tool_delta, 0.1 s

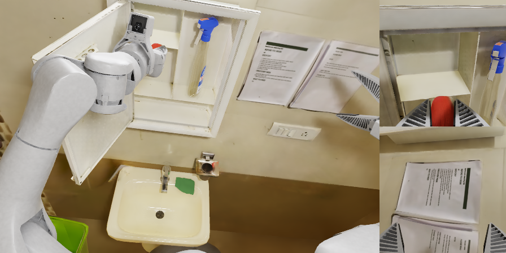R 508 425 542, -31 33 89, -14 -94 30, 119. L -27 420 629, 17 39 90, 98 0 -19, 32. Camera 1257, 12 75 65, 99 -16 0

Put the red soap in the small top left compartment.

R500500500500500500499 L502499500501501500497
